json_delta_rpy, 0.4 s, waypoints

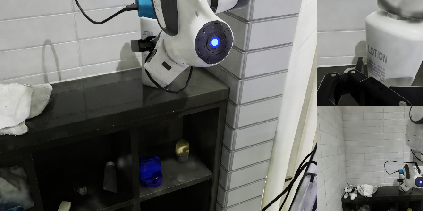R 517 -311 115, 71 -62 -34, -66 -75 0, 88. Camera 71 422 441, 44 -74 -51, -86 -51 0

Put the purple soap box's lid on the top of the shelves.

{"arm": {"position": {"x": -24.9, "y": 21.5, "z": 4.7}, "rotation": {"roll": 0.1, "pitch": 0.0, "yaw": 0.4}, "grip": 0.99}}
